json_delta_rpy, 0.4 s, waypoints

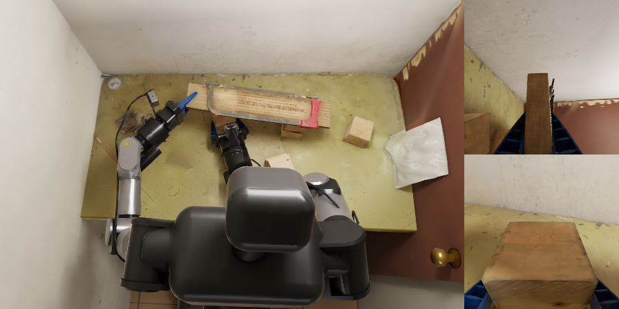R 489 81 41, 92 32 -24, 32 -95 -1, 82. L 509 180 193, 77 -64 -4, 0 -7 100, 21. Camera -27 28 1275, 30 1 -96, 4 -100 0

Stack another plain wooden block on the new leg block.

{"right": {"position": {"x": -5.0, "y": -1.5, "z": 0.9}, "rotation": {"roll": 0.0, "pitch": -0.1, "yaw": 0.5}, "grip": 1.00}, "left": {"position": {"x": -0.1, "y": -0.3, "z": -0.2}, "rotation": {"roll": 0.1, "pitch": 0.0, "yaw": 0.0}, "grip": 0.00}}
